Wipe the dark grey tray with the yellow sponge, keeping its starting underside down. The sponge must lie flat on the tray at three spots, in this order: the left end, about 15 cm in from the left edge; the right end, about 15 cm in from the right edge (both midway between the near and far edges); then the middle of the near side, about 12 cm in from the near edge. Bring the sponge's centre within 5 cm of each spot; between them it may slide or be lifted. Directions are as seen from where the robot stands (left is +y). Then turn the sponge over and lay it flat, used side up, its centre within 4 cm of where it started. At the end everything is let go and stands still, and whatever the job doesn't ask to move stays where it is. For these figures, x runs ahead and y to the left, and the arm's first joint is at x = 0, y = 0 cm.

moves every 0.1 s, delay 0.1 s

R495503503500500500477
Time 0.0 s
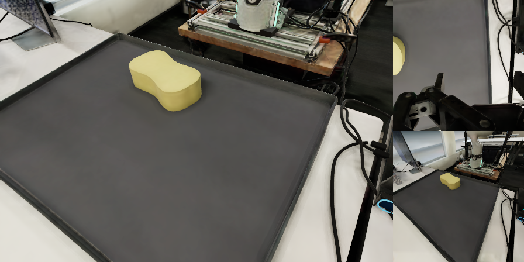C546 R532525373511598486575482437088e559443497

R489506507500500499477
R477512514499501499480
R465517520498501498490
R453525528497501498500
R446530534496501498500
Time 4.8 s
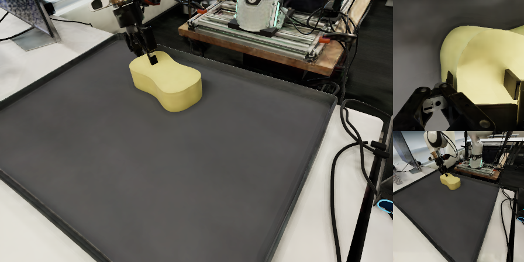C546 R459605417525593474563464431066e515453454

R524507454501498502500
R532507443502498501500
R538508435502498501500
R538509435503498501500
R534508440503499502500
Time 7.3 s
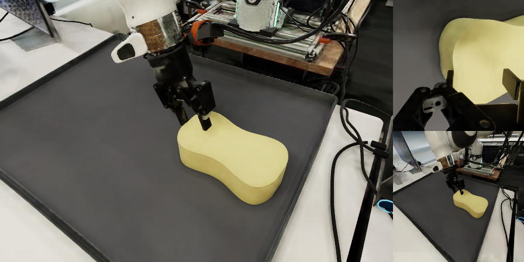C546 R494595344527593476572464441066e528460434

R527480494509501509500
R544493483515500517500
R555498473519500522500
R565500460522500529500
R569502450523500533500
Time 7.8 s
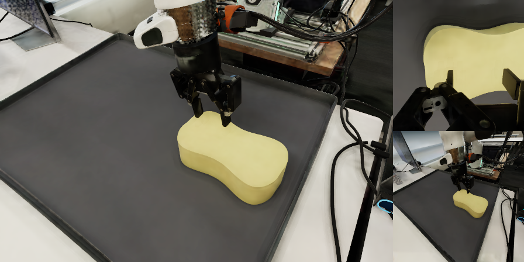C546 R508590339510599495579489439066e538459433

R560501450522500532500
R549500451520500530500
R528503460514501524500
R513506467510502520500
R500506477505502514500
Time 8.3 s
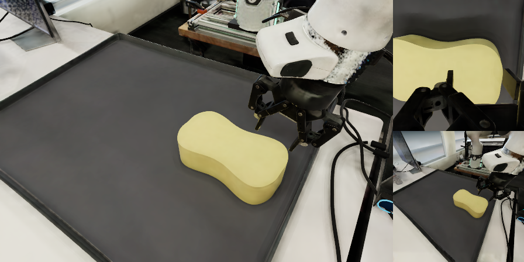C546 R531591326480596519578527444066e554469421

R495504485503502510500
R494499490501502507500
R496496493500502505500
R498494494499502505500
R500495495499501504500
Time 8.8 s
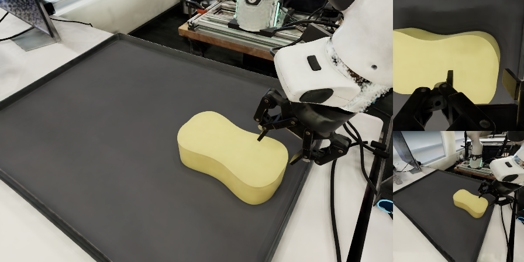C546 R529592323475594522576533444066e557475416

R501497497499501503500
R501499498
hold
hold
hold
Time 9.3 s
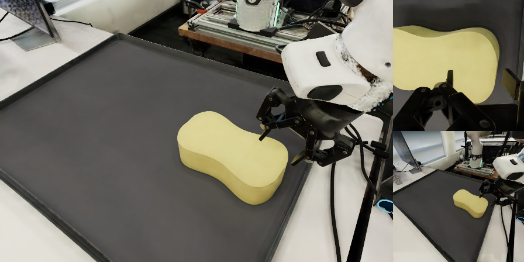C546 R530592322473594521575534443066e557476416

hold
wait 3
R500509496
R498518491
R498526491
R497532492
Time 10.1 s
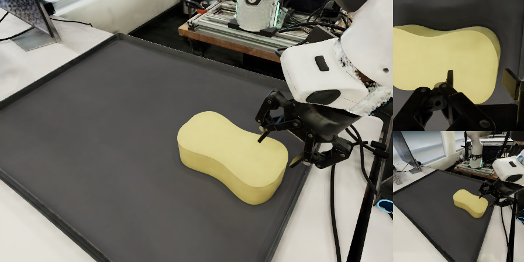C546 R529594322472593522575535444066e557478415

R495532495
R494531496
R492527498497501498500
R491524500497502498500
R488518503497502498500
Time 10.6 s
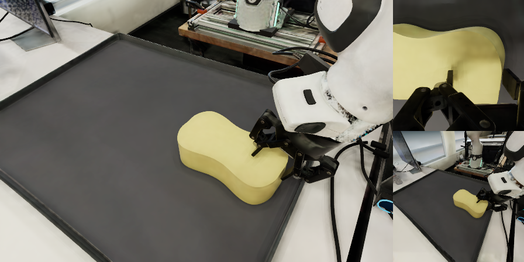C546 R526605322470593523574538444066e557483412

R486514506497502497500
R476511513497503497500
R466510521498503497500
R453509530498504497500
R442510540499505497500
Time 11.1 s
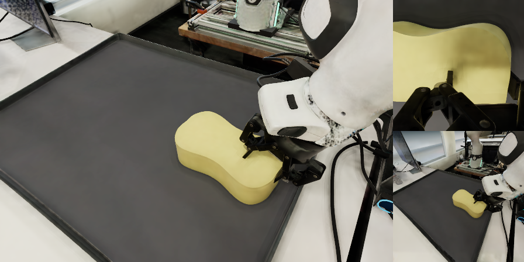C546 R521605323471593522573537442066e555482412

R434512547499505497500
R433512552500504497500
R435512554500503497500
R437512555501503497500
R439512556501502497500
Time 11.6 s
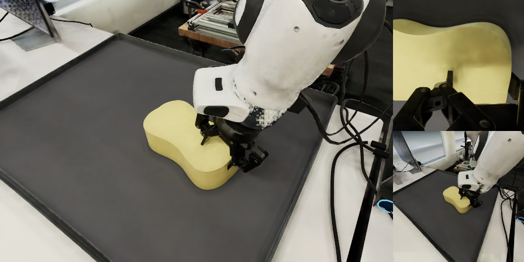C546 R499605333473594523568535435066e547478414

R440512556501502498500
R440512556501502498500
R440512556501502498500
R440512556501502498500
R440512556500502498500
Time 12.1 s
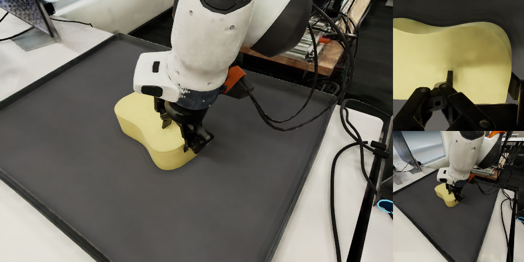C546 R478605346475593525564536432066e540475417

R440512555500502497500
R441512555500502497500
R441512555500502498500
R442511553500502498500
R443511553500502498500
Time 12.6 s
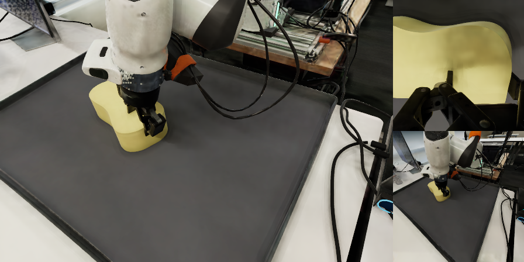C546 R454605361477593527559536428066e530474420

R443511551500502498500
R444511548499502498500
R444511544499502498500
R445511540498502498500
R444511538498502499500
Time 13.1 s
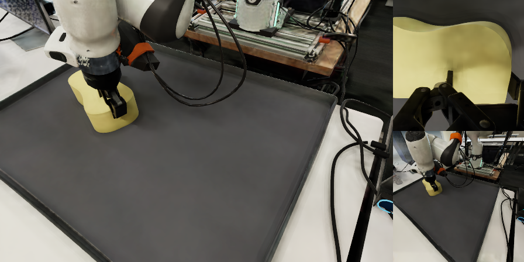C546 R435605376479593530556536425066e521474422

R448511532498502499500
R454511527
R465511518498501498500
R475511512497500498500
R485511506498500498500
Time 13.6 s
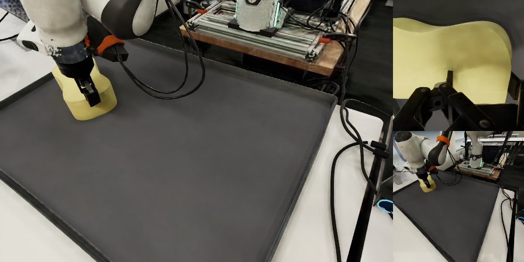C546 R420605385479593530552537423066e514477424

R491511503
R495511502498499498500
R496510503498499498500
R496509503498499498500
R496508503498499498500
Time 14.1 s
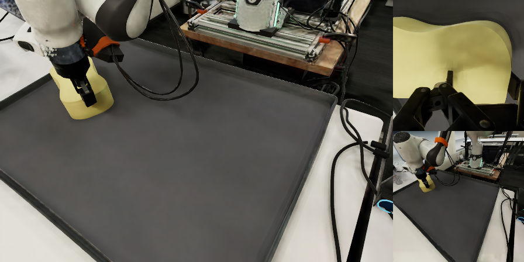C546 R418606386480593530552537423066e513478424

R496508503498499498500
R496507503
R496507503
R497507503
R497507503
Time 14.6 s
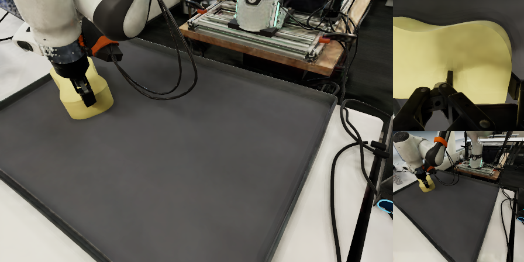C546 R418606386480593530553536423066e512477424

R497507503
R497507503
R497507503
R497507503
R499496499
R501485496
R503471494
R505457493
R506451498
R506450502
R504462507501491494500
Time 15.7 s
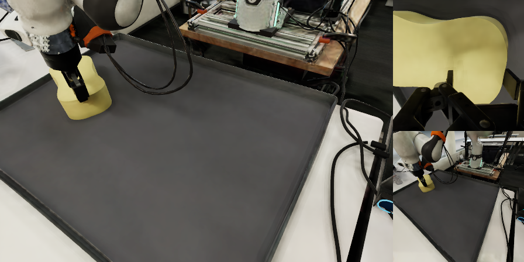C546 R416595383481594528553534423066e512475427

R503476510502483489500
R498487514503469480500
R493494516502459473500
R489495515499451468500
R490494509497461474500
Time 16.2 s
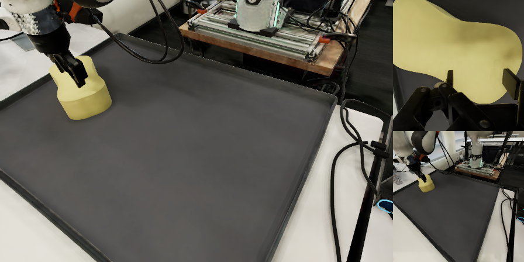C546 R414592389492596528584521450066e507473432

R488496506496458473500
R493498500496467479500
R491499499494460476500
R493498497494468481500
R488496501491459476500
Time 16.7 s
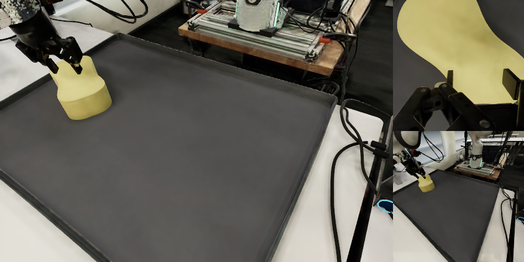C546 R409592395509597524599492494066e495478438

R486494502488457475500
R484493503486455473500
R484498500487464478500
R486504497488473484500
R491505491492483491500
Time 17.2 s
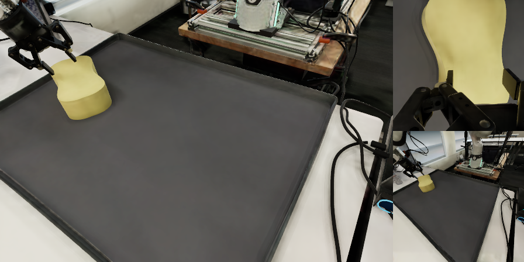C546 R405592400527594521585467542066e486488442

R497502488495490495500
R500497487497495498500
R501492488498498499500
R501491490
R501491492
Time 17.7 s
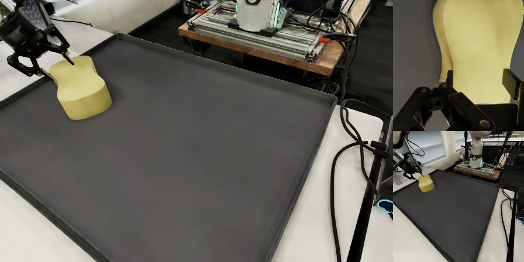C546 R404594399529594520580465549066e482493443

R501493493
R501497496
R501499499
hold
hold
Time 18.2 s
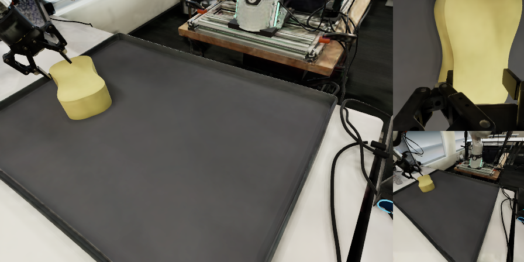C546 R404592397529594519580465550066e482494443

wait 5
R499507502
R497515504500502500500
R498523504
R498528503
R499530502
R501529501
R504525502
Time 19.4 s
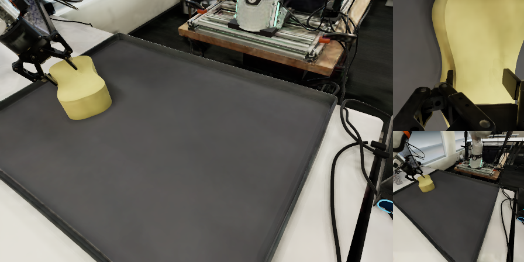C546 R404601399531593519579463549066e481497443

R507522504
R513515504
R519510503
R532506504
R546505505
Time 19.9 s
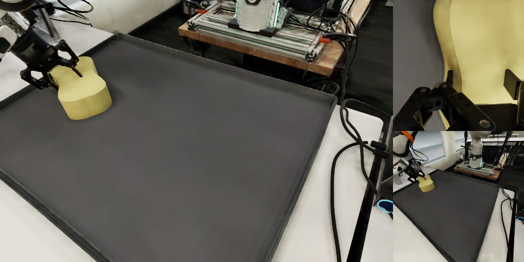C546 R406605400529594518580465549066e482494443

R564505506500502500500
R580506508
R593508509502503498500
R602510511503503498500
R603510513503503499500
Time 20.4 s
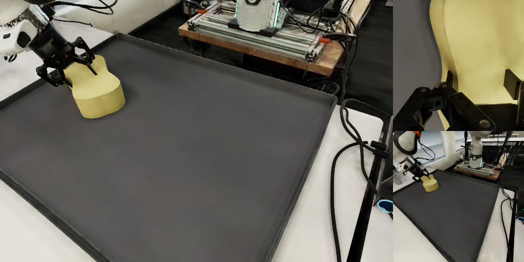C546 R421604399528594516580467550066e489480445

R603510515502504499500
R603510516502504499500
R603510518502504499500
R602509518502504499500
R601509519502504499500
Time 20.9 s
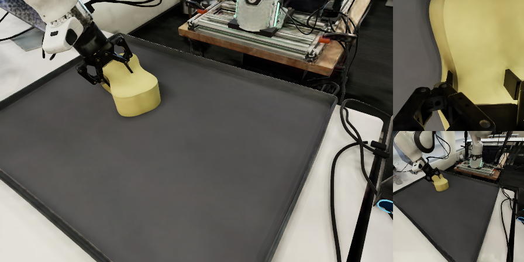C546 R449604400529594516580467550066e501465448

R600509519502504499500
R599509519502504500500
R590509519503504500500
R583508520503504500500
R567508519502503500500
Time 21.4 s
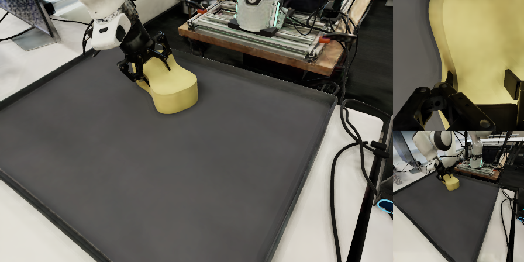C546 R472605401530594516581466548066e510458450

R554508518502503501500
R536497515502503501500
R523486511502503501500
R515471509502503501500
R508457507502503501500
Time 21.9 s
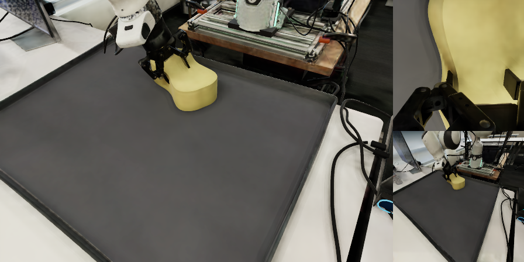C546 R482603402531594517581465548066e516453453

R507452508501502502500
R509452508501502502500
R508467508503510505522
R507482508504519508522
R505496508507534512520
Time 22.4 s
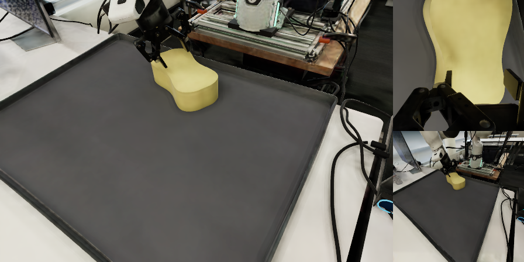C546 R481590402530594516584466542077e522449458

R502504507508545516511
R498508505508557520500
R496509505507564523500
R494508506505569523500
R494506507504568522500
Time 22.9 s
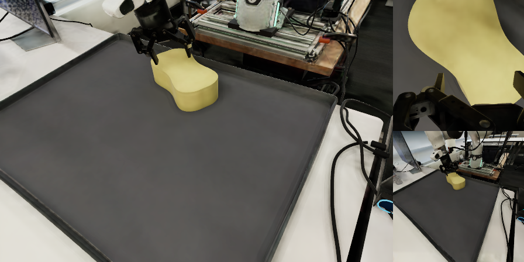C546 R479594400519598508596484476088e524448459

R497502508502552517500
R498501508500546515500
R498500507498544514500
R498500508498537512500
R501499508498529509500
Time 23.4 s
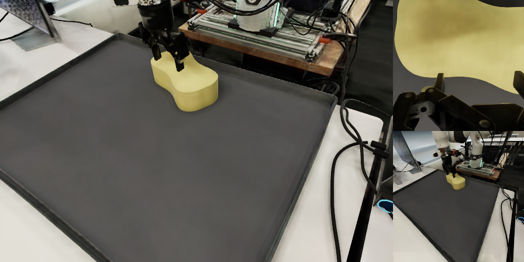C546 R476596399506600502564498424088e526447460

R503498508498518506500
R503496508499511505500
R504496508499506504500
R504495508499503504500
R505495508499502503500
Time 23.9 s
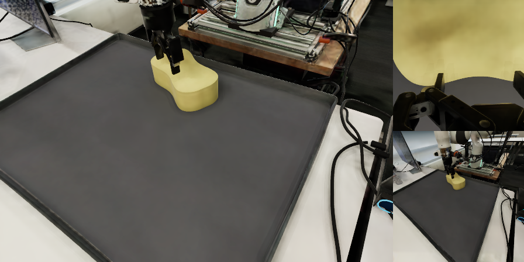C546 R475597399503600501553499415088e527447460

R505496508500501503500
R506496508
R505497505
R503498503
hold
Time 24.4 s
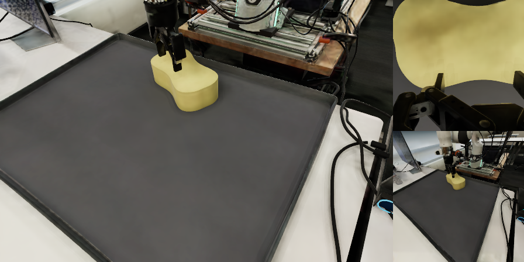C546 R477596401500600501552500414088e529446462

hold
R498501499
R498502499
R498502499
R498502498
R498502498
R498502498
R498502498
R498502498
R496509493500499500500
R495516489500497500500
R495521489
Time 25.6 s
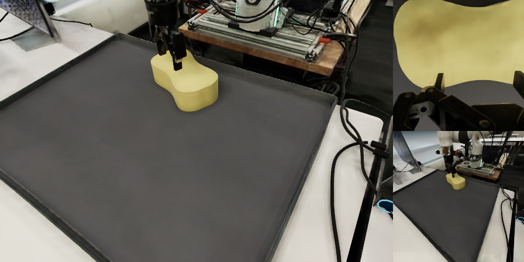C546 R476596401500600500552501415088e528446461

R497524492
R499524494
R500523496
R498520495
R495517493
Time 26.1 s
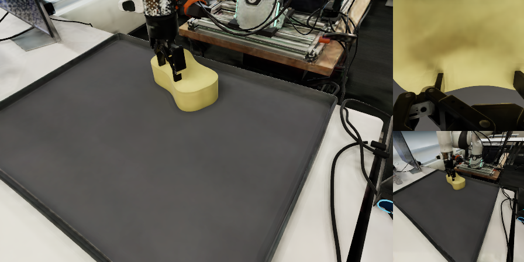C546 R475604400500600501553501415088e523449456

R489513490
R483511487501499498500
R479511485502499495500
R478513485505499492500
R479516487507499488500
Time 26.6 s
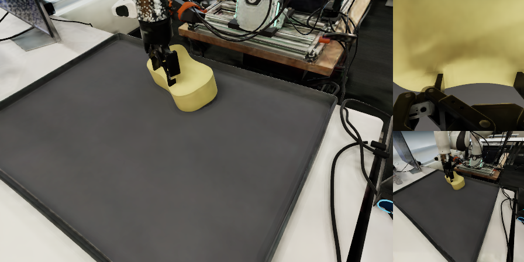C546 R469604395501600502553501415088e519453452

R483518488509500485500
R487521490510500482500
R491523491511499480500
R495524492511499478500
R499525494511499477500
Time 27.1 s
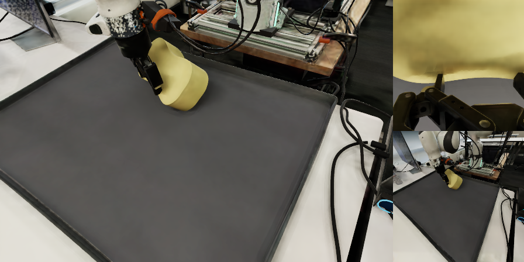C546 R462607392515598513553503415088e511460446

R503524495509499478500
R506523496508499480500
R507518494505499483500
R506511491503500486500
R505502489502500488500
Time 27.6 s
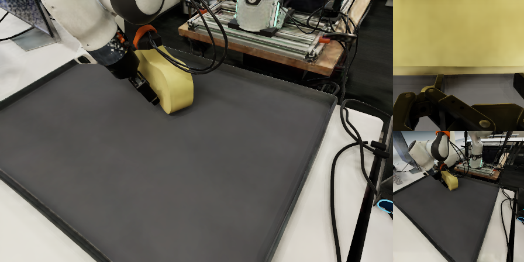C546 R461616393532591526553505416088e502471439

R503496489501500490500
R498486486499500492500
R494478483497500494500
R490459482492498500500
R488442481488496506500
